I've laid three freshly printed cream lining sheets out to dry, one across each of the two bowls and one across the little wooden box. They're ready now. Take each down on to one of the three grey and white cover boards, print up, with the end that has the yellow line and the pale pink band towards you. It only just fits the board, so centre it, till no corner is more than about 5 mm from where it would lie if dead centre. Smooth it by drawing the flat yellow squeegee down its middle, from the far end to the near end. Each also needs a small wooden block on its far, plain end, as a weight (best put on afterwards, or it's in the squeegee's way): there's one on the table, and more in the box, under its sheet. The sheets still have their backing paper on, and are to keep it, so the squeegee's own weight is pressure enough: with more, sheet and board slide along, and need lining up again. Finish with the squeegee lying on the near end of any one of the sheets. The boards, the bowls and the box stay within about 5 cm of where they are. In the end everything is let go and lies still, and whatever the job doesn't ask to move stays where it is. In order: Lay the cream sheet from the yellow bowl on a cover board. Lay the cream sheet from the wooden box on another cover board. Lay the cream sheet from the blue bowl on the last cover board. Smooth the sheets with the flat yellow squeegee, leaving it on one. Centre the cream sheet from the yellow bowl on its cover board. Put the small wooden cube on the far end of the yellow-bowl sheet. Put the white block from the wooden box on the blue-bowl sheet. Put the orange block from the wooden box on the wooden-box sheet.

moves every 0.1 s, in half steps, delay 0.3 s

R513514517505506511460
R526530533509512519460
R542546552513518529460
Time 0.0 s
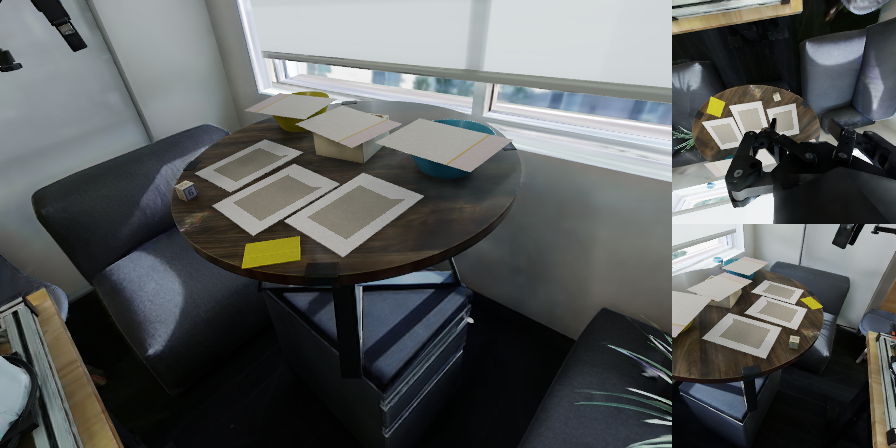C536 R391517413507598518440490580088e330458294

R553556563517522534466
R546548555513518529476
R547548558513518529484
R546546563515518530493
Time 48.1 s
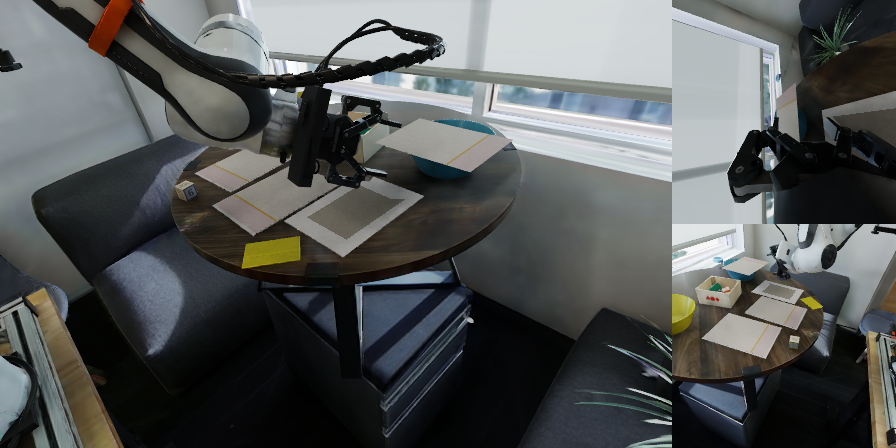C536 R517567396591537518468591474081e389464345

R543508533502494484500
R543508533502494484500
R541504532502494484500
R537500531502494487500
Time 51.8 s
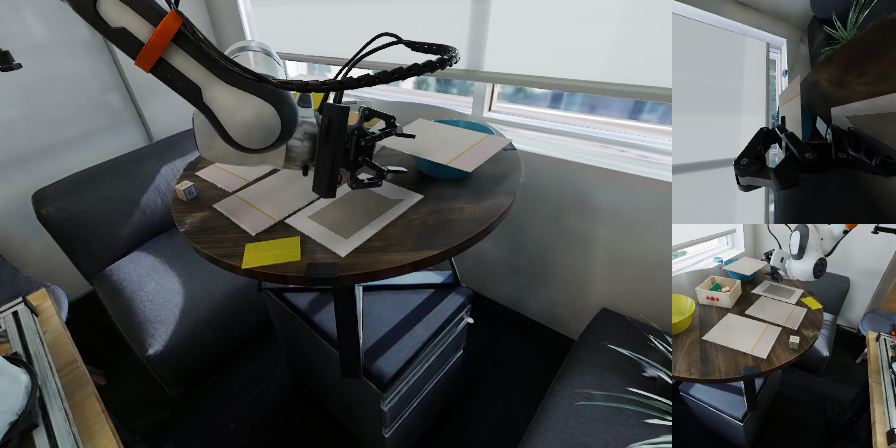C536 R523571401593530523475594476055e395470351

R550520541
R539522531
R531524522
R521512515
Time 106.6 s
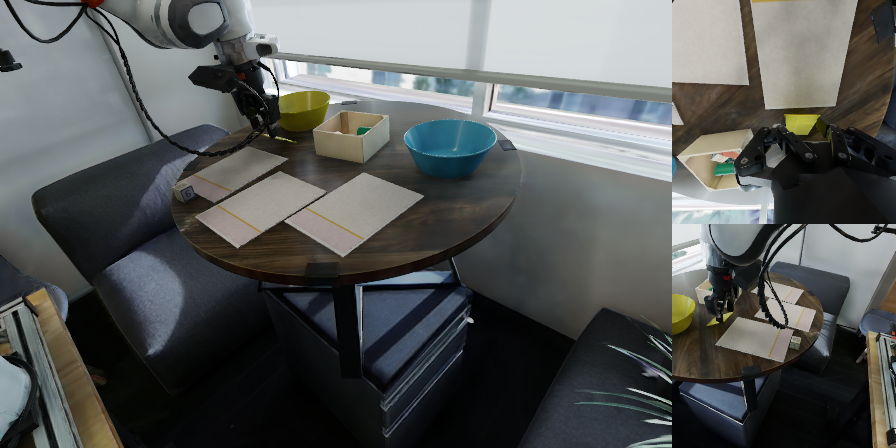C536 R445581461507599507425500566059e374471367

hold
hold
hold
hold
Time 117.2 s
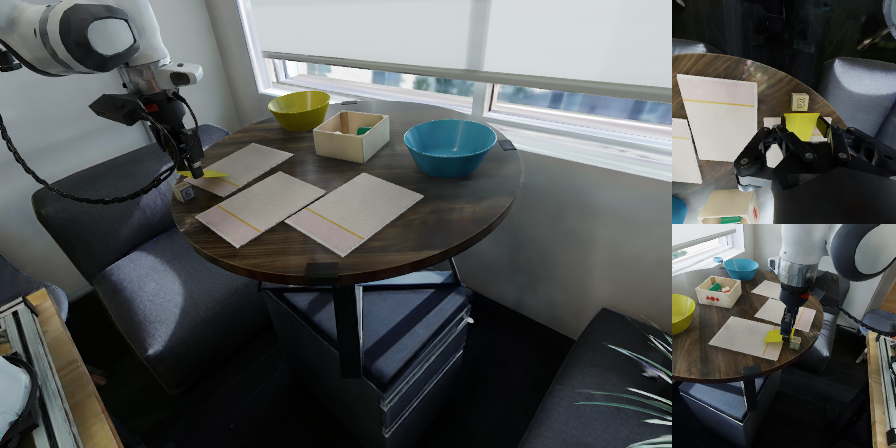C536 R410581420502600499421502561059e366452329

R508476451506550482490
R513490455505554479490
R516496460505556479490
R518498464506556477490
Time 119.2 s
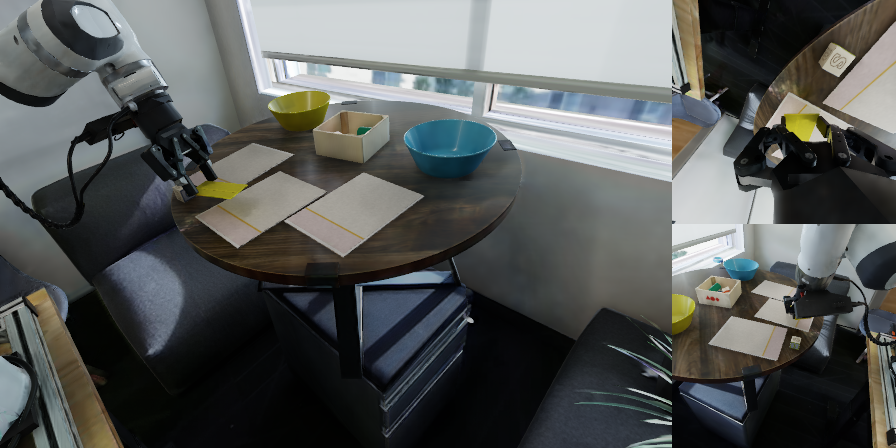C536 R427579399534591478530511595059e363451324

R536504481504554471490
R529514487503542475490
R522520494502530480490
R517520497502520484490
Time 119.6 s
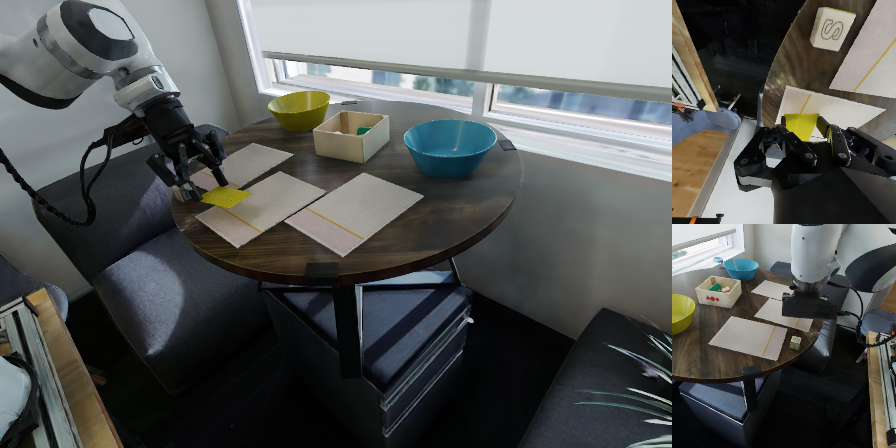C536 R431581396536588468555507583059e365452330

R512512501502514487490
R510506503504508488490
R509502504505506489490
R507502505505504489490
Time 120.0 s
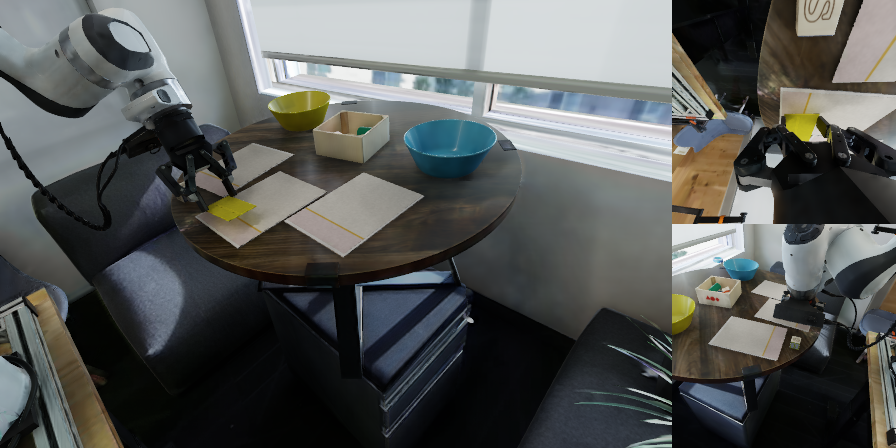C536 R434586394536586463566505575059e368454335

R505504506507504490490
R506508509507502490490
R506506509507502490490
R506500509507502490490
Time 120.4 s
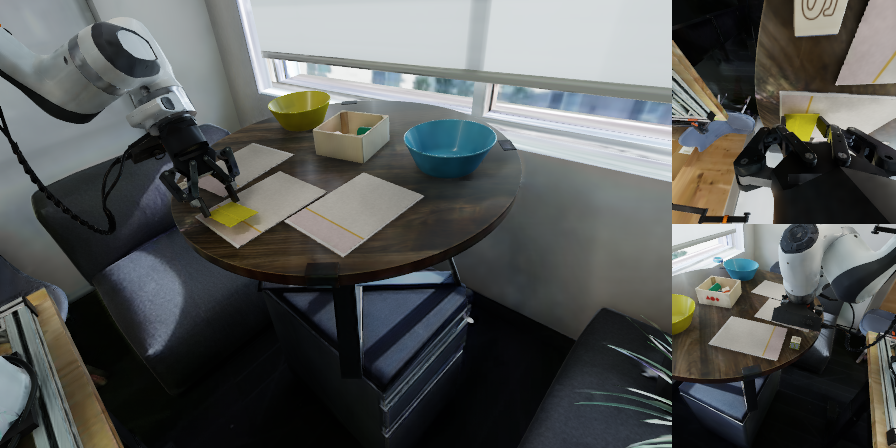C536 R434588393536585461568505573059e369455338

R506496509507502490490
R506496509509502491490
R504496508509502491490
R504496508509502491490
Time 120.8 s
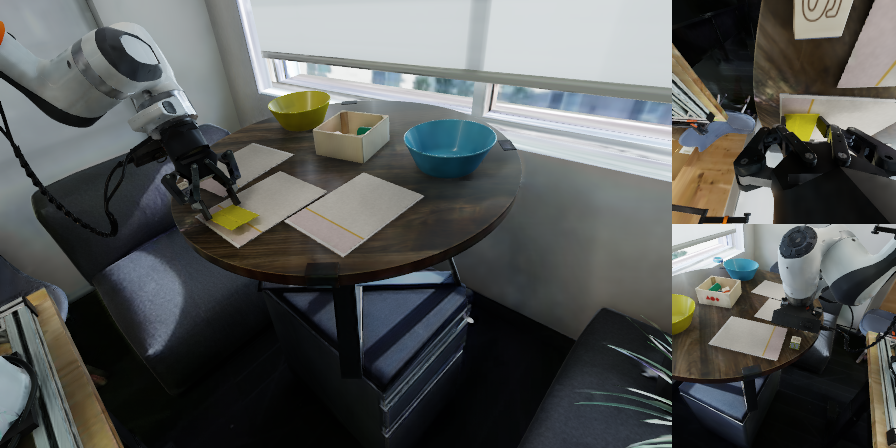C536 R434590393536584460568505573059e369455339

R501496506506502492490
R499496502503502495490
R496496499
R497496498
R497496498
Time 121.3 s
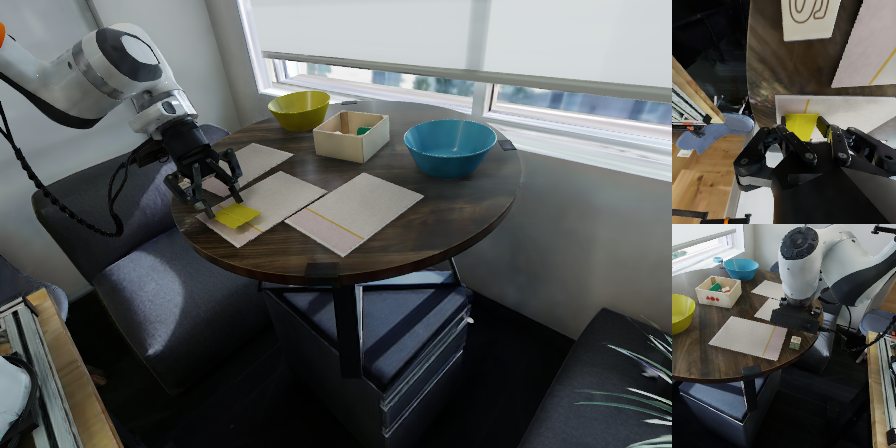C536 R435590394538584462569501573059e370455339

R497496498
R497496498
R497494498
R497494498
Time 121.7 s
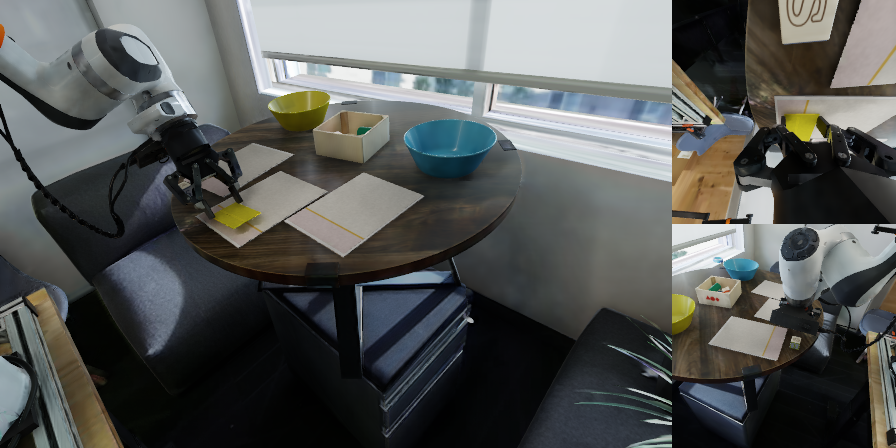C536 R435590394539584462569501572059e369455339

R498494499
R498496499
hold
hold
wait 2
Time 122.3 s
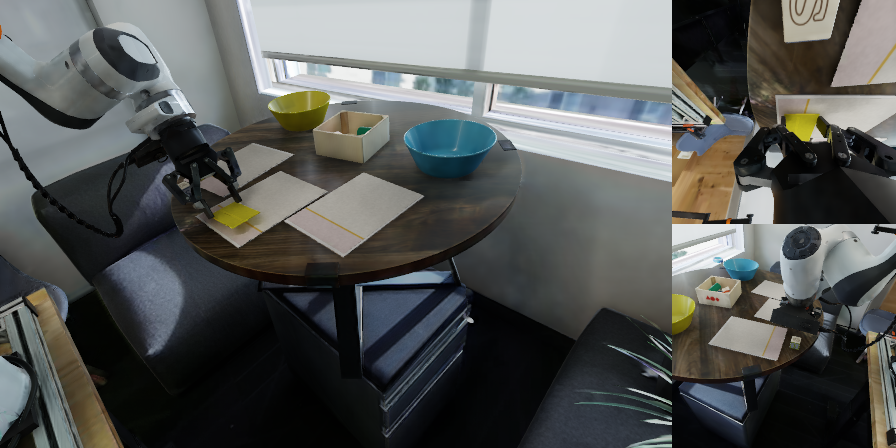C536 R435589394539584463569500572059e369455339

hold
R501500498500500500522
R501500498500500500522
R501500498500500500522
R501500498500500500516
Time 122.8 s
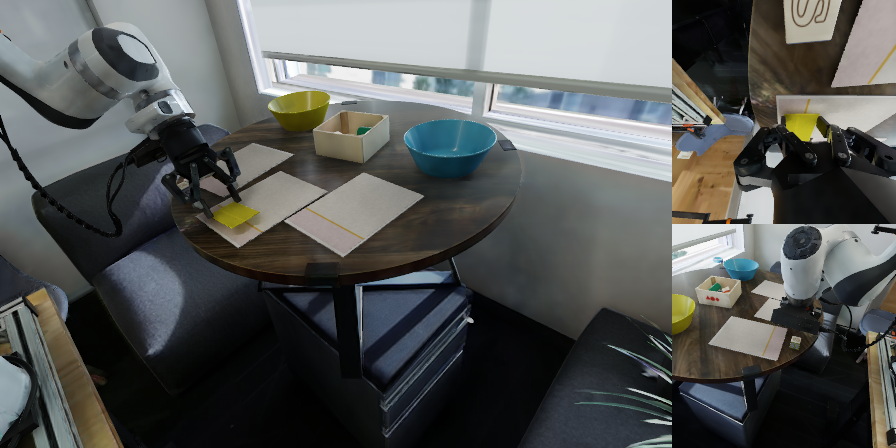C536 R435589394539584463569500572059e369455339

R501500498500500500507
hold
hold
hold
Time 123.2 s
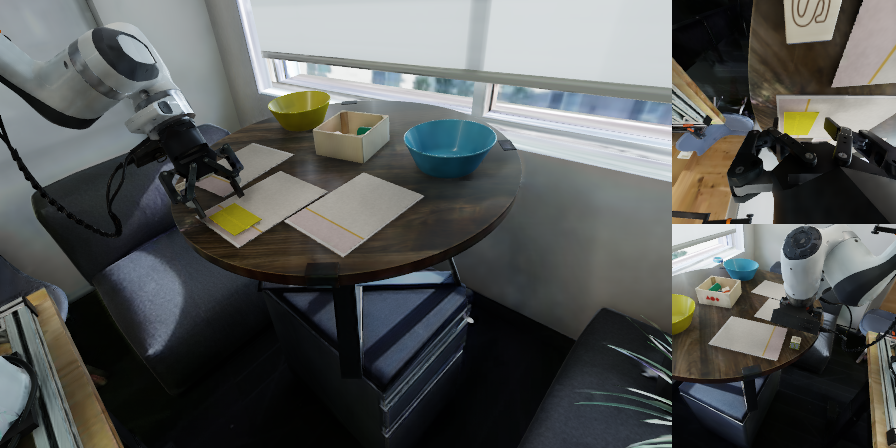C536 R435589394539584463569500572081e369455338

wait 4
R499470502
R499440502
R493428507499488512500
R482428512496476522500
R474448516494468533500
R468470517493464537500
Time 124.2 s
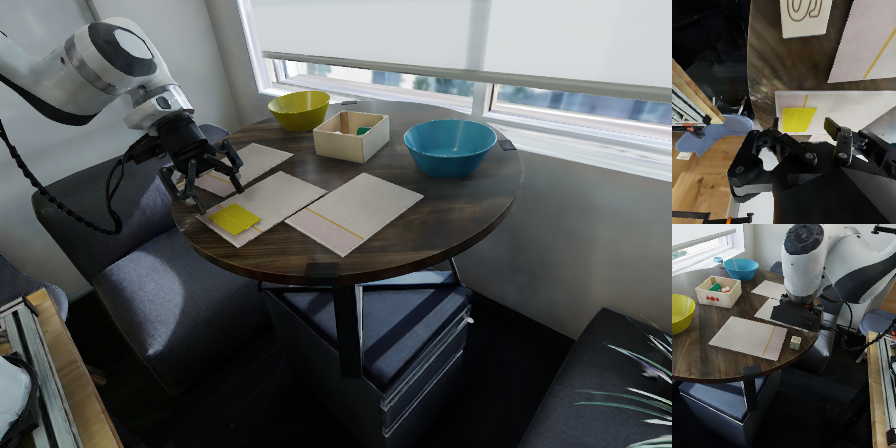C536 R435586395540584464568499573081e368454336

R467488518494462540500
R469496519492460541500
R470500525494460543500
R471500531494458543500
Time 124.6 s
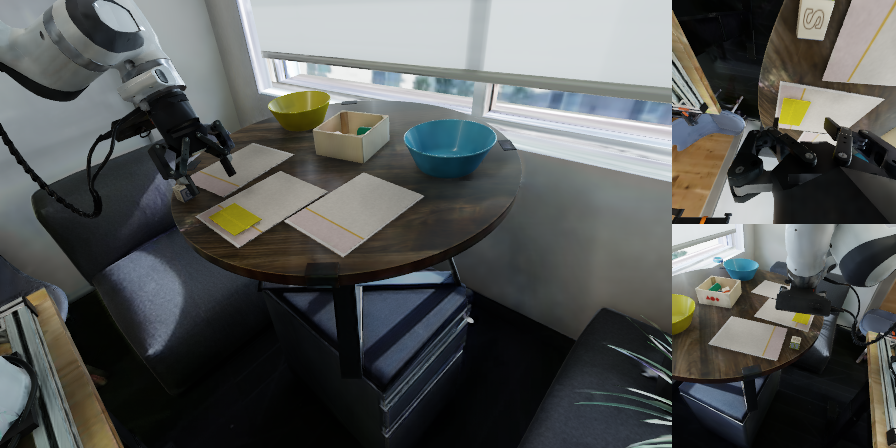C536 R433578397534589469556508583081e365452330

R473498535495458541500
R474500536495458541500
R474500536494458543500
R474502533493458544500
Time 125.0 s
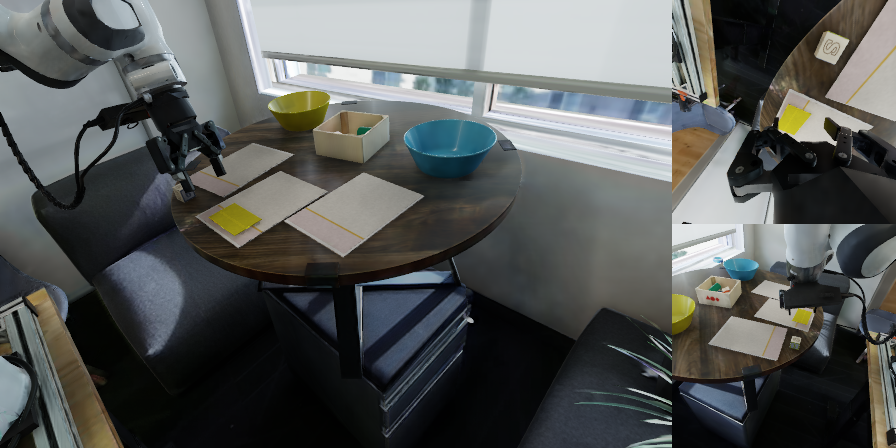C536 R428578399522594472535519592081e365452329

R476504534491458543500
R474506536491458543500
R475508539491458543500
R475508539491458543500
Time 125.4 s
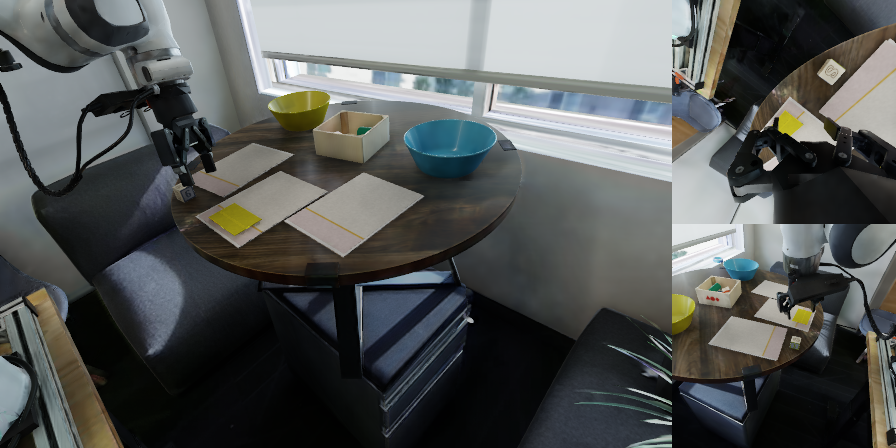C536 R424577403508597476507524597081e366452330

R475506539491458543500
R474506540491458543500
R474506540492458546500
R473506542492458546500
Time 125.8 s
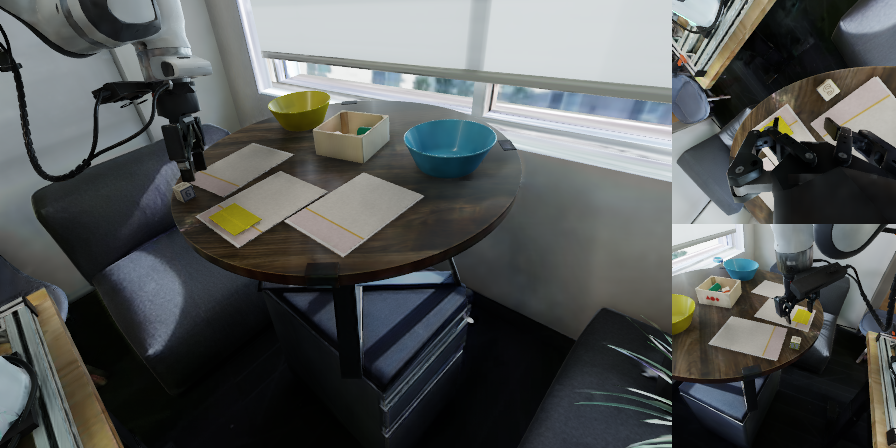C536 R420577406496596474481525595081e368454334

R473508545492458546500
R473508545492458546500
R472508546493458547500
R472508546493458547500
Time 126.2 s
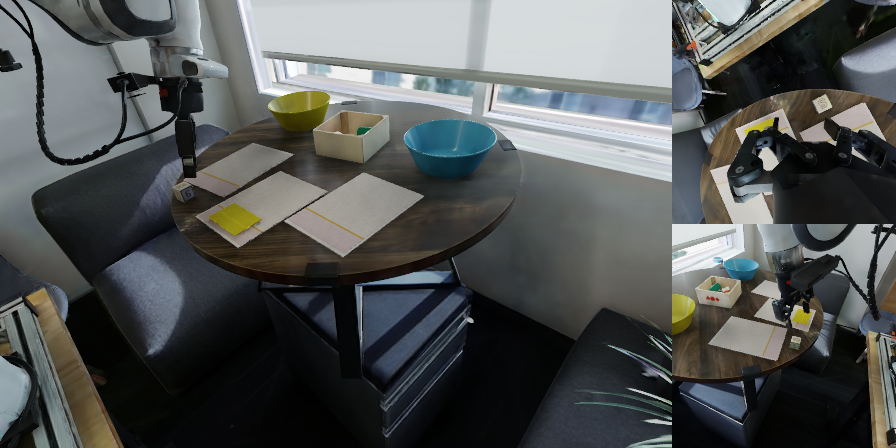C536 R416577409484594469457522588081e370456341

R473510545493458547500
R473514545493458547500
R475530541495464541500
R479542539496472536500
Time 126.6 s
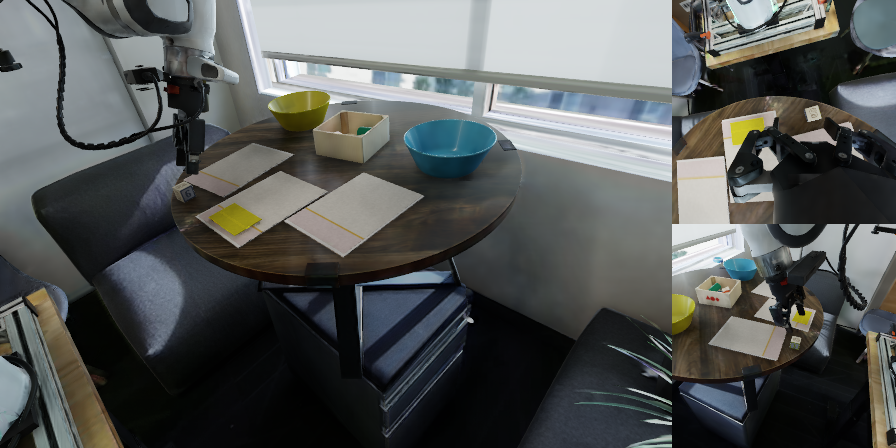C536 R412577412475589461436514575081e374459348

R483548534496478529500
R486538527497486525500
R488532523497494518500
R490526520500498514500
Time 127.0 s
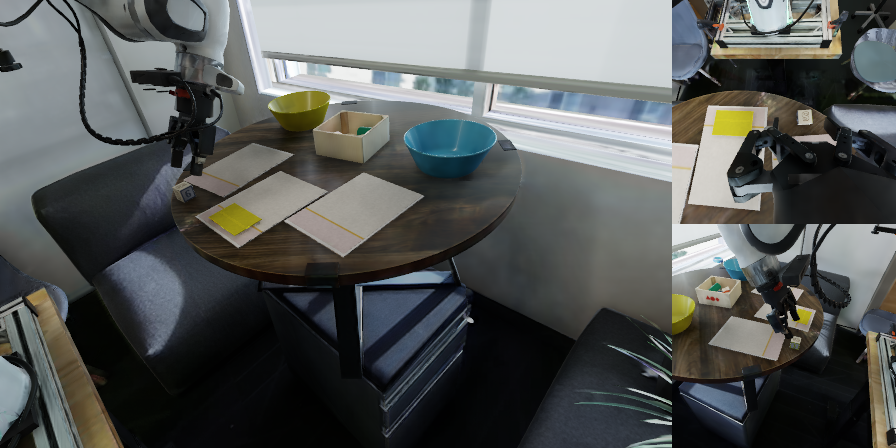C536 R410580415470584455424507564081e377463355

R490522520499500512500
R489524519499500512500
R490526520500500510500
R490528520502500511500
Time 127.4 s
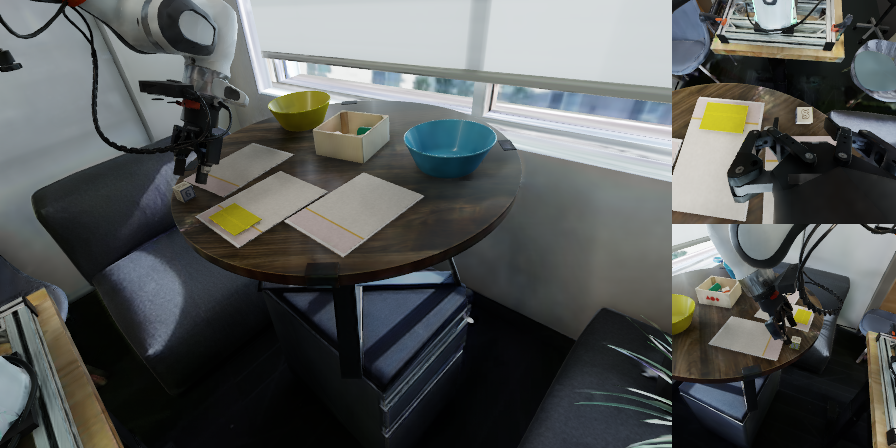C536 R410585416468582453420504560081e379467359

R492528521502502511500
R494524523503502510500
R493520524503502510500
R493516524504502508500
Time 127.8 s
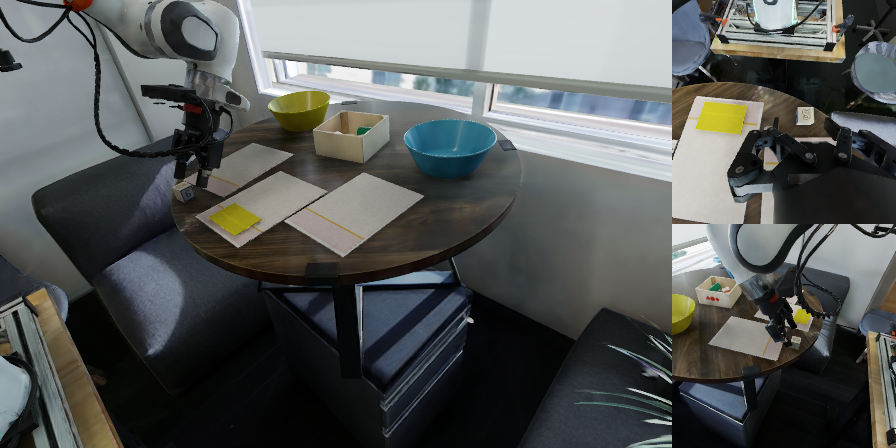C536 R409587415468581452420504560081e379468360

R493514524504500508500
R493514524504500508500
R493514524504500508500
R495512521503502507500
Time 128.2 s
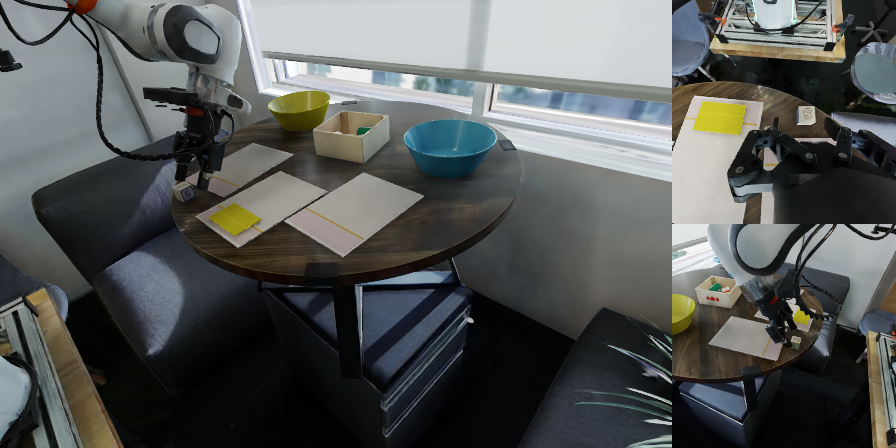C536 R410587415467581452420504560081e380468361

R498510513
R500506507
hold
hold
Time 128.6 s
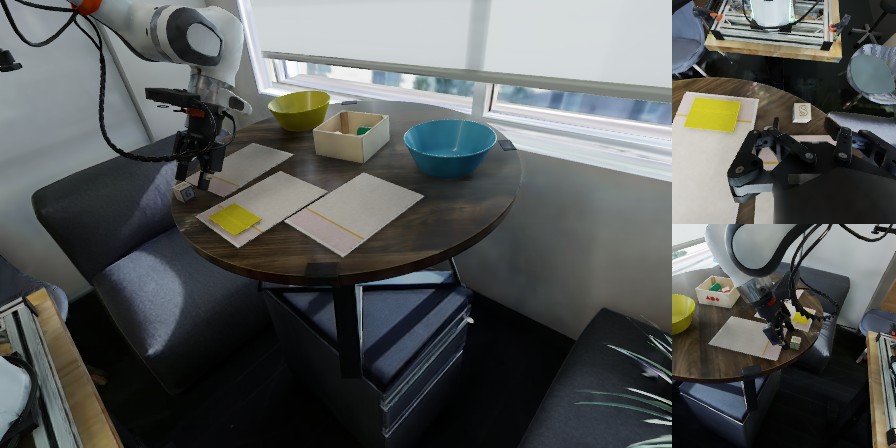C536 R409589417465581453420501561081e381469362

R497494498
R498494496
R498496496
R496496495
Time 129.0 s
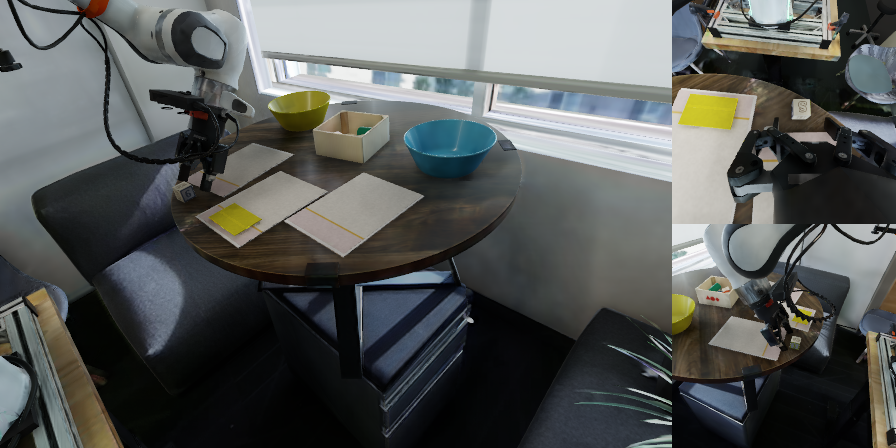C536 R409590419464581454421500561081e382470363

R496496495
R496496495
R496496495
R498496496
R498496496
R498496496
R500496497
R500496497
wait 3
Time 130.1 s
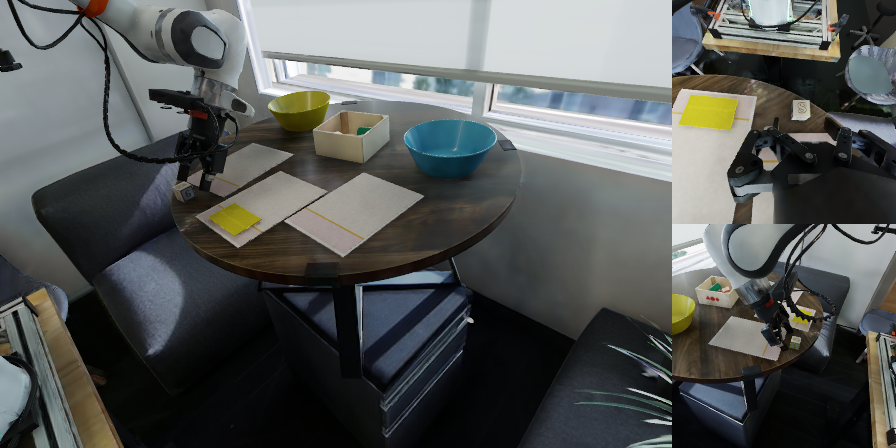C536 R409589418464581453421500561081e382470363

hold
hold
hold
hold
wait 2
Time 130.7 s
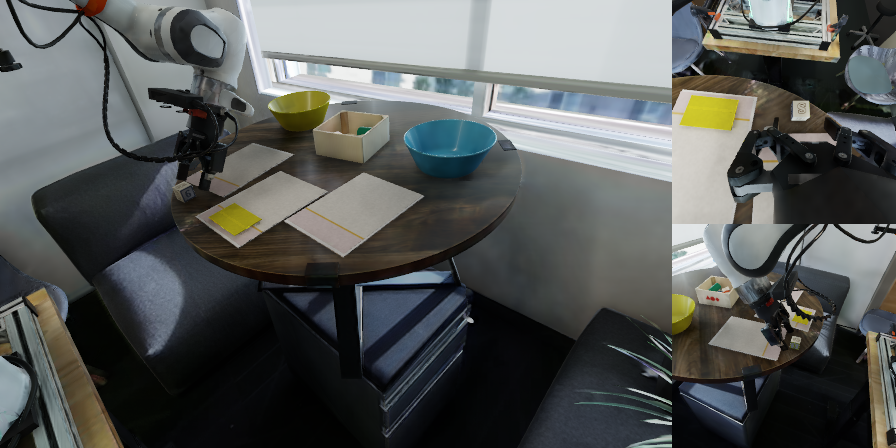C536 R409589418464581453421500561081e382470362

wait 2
R502508501
R502514501
R502516501
R503522502
R505526503
R505528506
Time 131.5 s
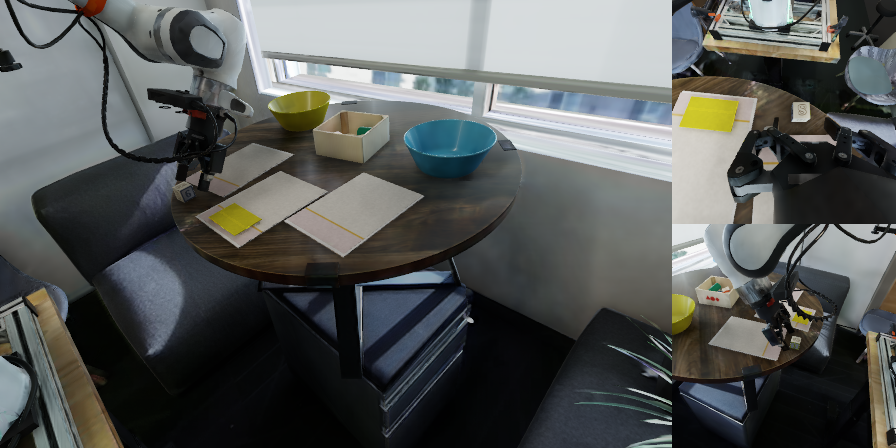C536 R408589418464580453421500561081e381470362

R507526507
R507522510
R507520510
R509520511
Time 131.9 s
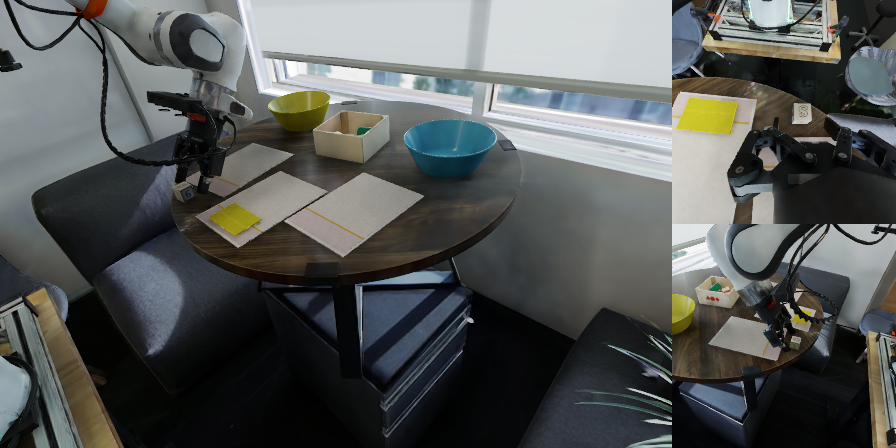C536 R408590417463580453421500561081e381470362

R509520511
R507520510
R506516509
R505512506
R505504506
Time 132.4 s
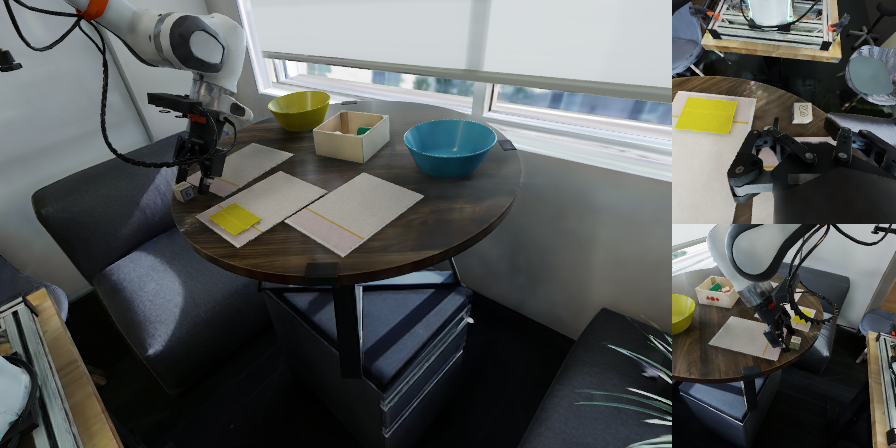C536 R408591417464580453421500561081e382470362

R504500505
R507500510
R511500513
R513502517
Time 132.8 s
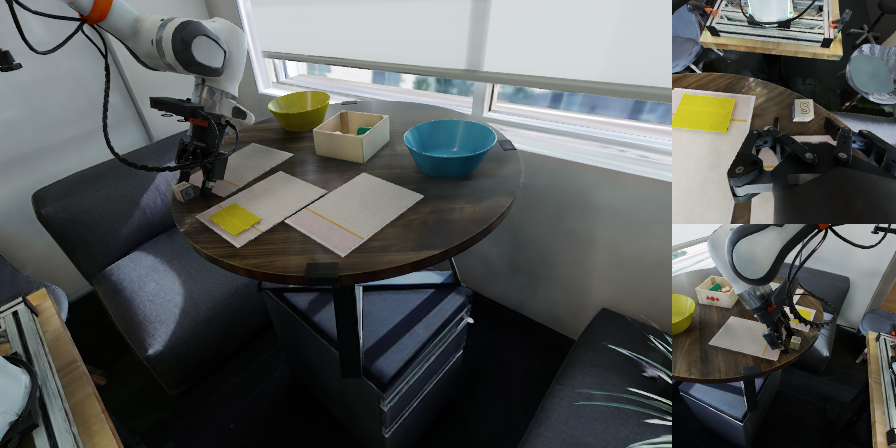C536 R408593417464581453421500561081e382471363

R514502515
R510502510
R507502505
hold
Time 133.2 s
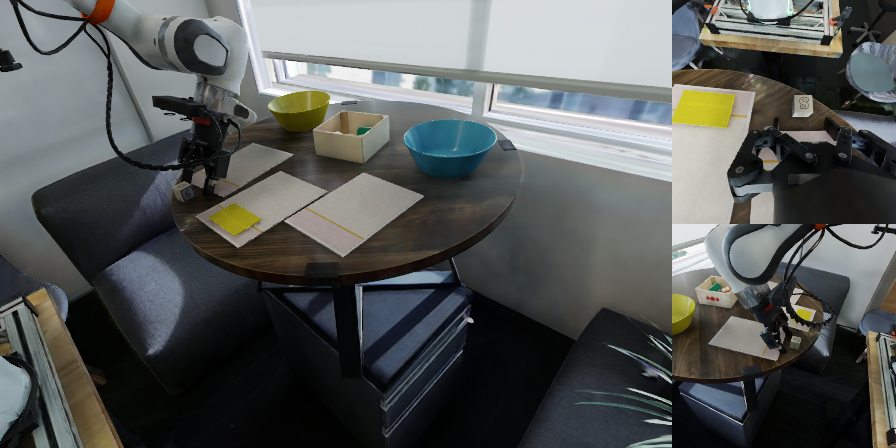C536 R409593419464581454421500561081e382472364

hold
hold
hold
R498476496498498499489
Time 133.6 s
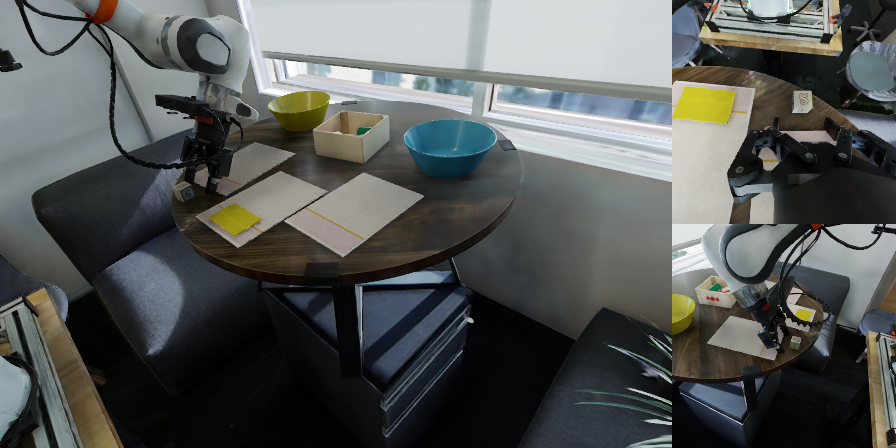C536 R410593420464581454421500561081e383472365

R494452491500498500489
R489442487510498493492
R485434480519498484500
R483438473529498477500
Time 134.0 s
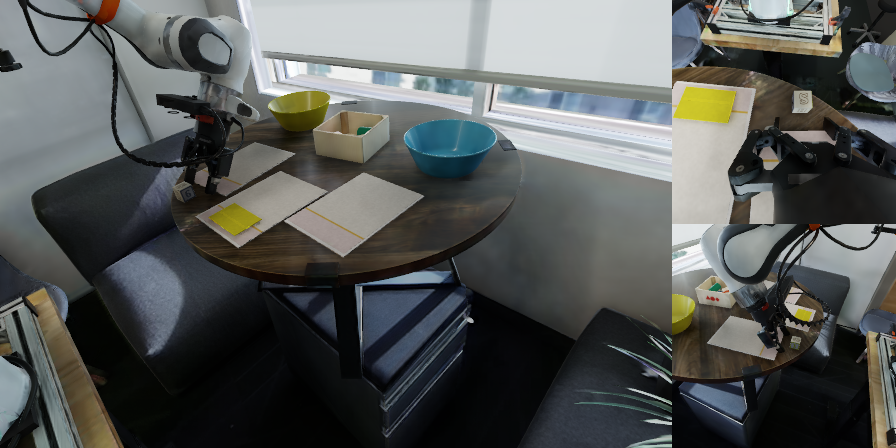C536 R411592421464581453421500561069e382472364

R477448466535496471500
R471456457541496468500
R467464454542496466500
R466468451542496466500
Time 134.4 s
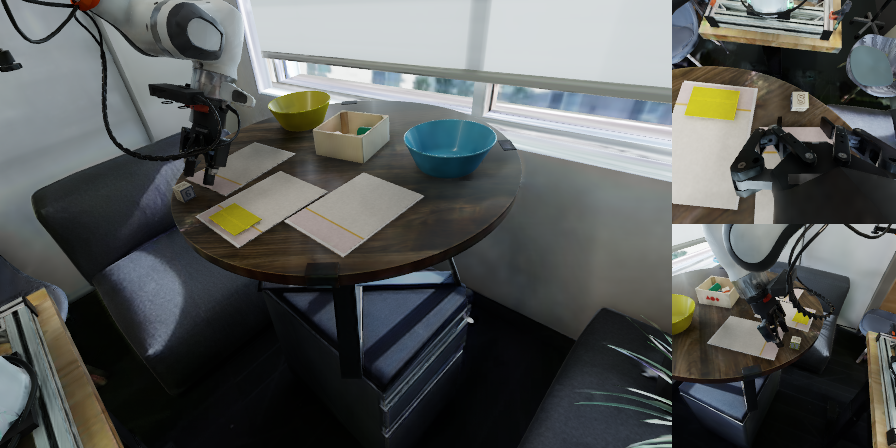C536 R412586422470588462420499561070e379466358

R465468450542496466500
R466470451539498469500
R467470454538498471500
R471474457530498475500
